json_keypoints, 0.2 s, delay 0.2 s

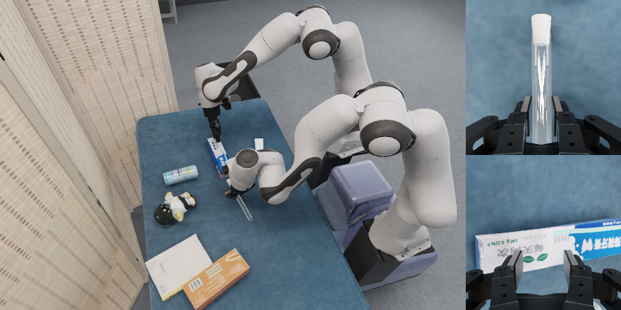R 567 -324 97, -6 38 -92, -13 92 38, 40. L 529 -29 47, 4 -23 -97, -97 -25 2, 19. Camera 684 656 1116, -13 -64 -76, -98 20 0
{"right": {"points": [573.9, -369.0, 207.9, 570.5, -351.4, 85.5, 562.9, -296.5, 108.3]}, "left": {"points": [524.4, -1.1, 163.9, 510.0, -33.7, 47.7, 547.4, -24.2, 46.8]}}

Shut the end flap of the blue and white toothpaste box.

{"right": {"points": [579.1, -368.4, 208.6, 576.2, -351.2, 86.2, 568.6, -296.5, 108.6]}, "left": {"points": [529.0, -1.9, 155.2, 521.3, -27.9, 37.9, 541.5, -25.1, 37.7]}}
